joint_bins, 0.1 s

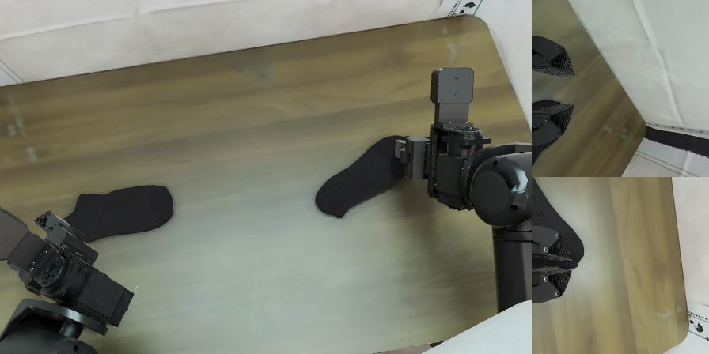R joints -14 0 -4 -107 -24 80 -26, 523 -247 57, 56 -10 -83, -17 -99 1, 9. L joints 7 22 -5 -118 61 23 72, 451 369 108, 58 51 -63, 72 -69 9, 33. Camera 156 65 880, 39 -7 -92, -17 -99 0

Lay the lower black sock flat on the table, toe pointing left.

130 128 123 129 113 122 109 0 128 128 128 128 128 128 128 94
